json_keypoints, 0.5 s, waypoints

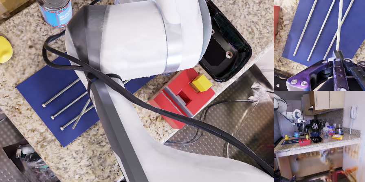R 645 105 98, -3 -2 -100, 50 87 -3, 3. Camera 455 200 708, 10 -19 -98, -2 -98 19
{"arm": {"points": [648.1, 107.0, 217.8, 639.0, 94.7, 98.2, 650.3, 114.5, 97.5]}}

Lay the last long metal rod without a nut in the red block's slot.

{"arm": {"points": [586.7, 58.9, 213.7, 587.9, 48.4, 93.8, 584.1, 68.4, 93.7]}}
